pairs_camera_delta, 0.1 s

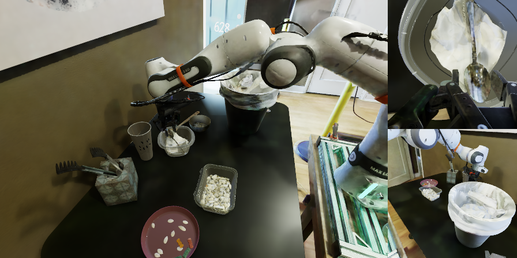R -115 15 918, 13 84 52, -76 42 -49, 46. Camera 655, -3 -79 -61

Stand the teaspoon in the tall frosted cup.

position x=+0 y=+0 z=+0 grip=-1
